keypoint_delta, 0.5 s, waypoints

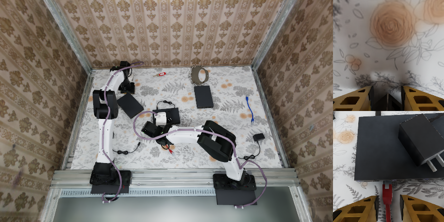R -55 927 437, -5 74 67, 100 0 8, 24. L -269 960 700, -1 99 16, 100 2 -5, 29. Camera 975, -2 86 50, 100 3 0

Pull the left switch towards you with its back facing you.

R500500500495500500504500500 L455478448511502473509505430
